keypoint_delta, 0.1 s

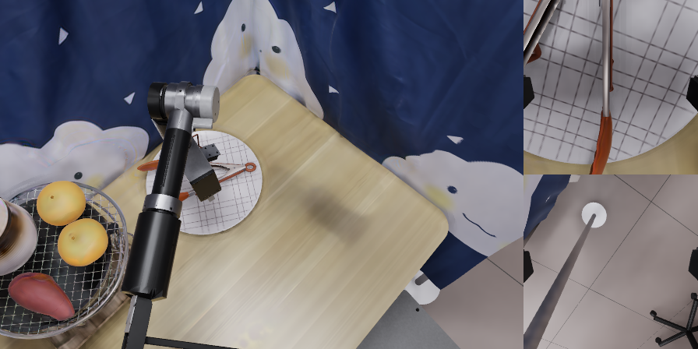R 429 611 522, 5 100 -3, 19 2 98, 82. L -125 787 392, 6 100 7, 53 3 -85, 82. Camera 868, 0 89 46, 100 0 0

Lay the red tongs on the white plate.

R500500500500500500500500500 L499499500500501496496500504
